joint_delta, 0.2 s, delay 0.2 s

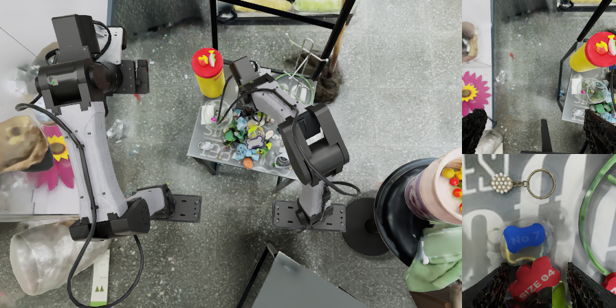R joints 31 110 66 -32 9 36, 341 -38 14, 27 -3 -96, -12 -99 -1, 57. L joints 13 77 99 -84 5 10, 273 261 318, 46 2 -89, 3 -100 -1, 94. Camera -30 -17 982, 20 4 -98, 6 -100 -3

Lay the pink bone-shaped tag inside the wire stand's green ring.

R499501502495497501490
